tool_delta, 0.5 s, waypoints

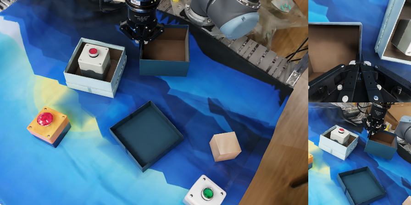R -3 638 573, 0 100 0, -100 0 2, 4. Camera 743, 5 86 50, 100 -5 0

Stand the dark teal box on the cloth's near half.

R480497546500500493520
